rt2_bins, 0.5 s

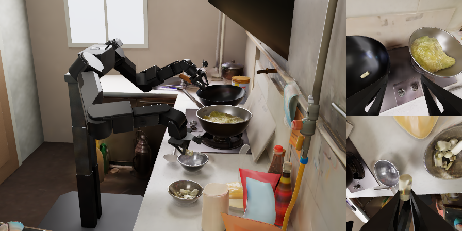R 465 -372 161, 16 32 -93, -40 -84 -36, 20. L 537 329 264, 71 -22 -67, -26 -96 5, 72. Camera 567 -1764 830, -10 93 -34, 99 11 0

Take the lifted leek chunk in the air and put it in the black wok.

0 129 230 177 205 108 166 215 98 35 169 119 93 52 58
